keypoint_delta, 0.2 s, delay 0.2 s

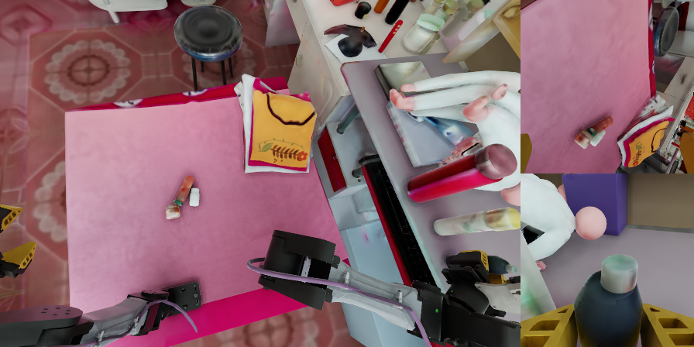R 527 472 -22, 81 14 57, 57 6 -82, 35. L -449 572 49, 22 65 73, 11 -75 65, 93. Camera 776, 10 94 32, 99 -11 0

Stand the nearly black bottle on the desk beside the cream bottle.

R496503508517494476478488534 L500500500
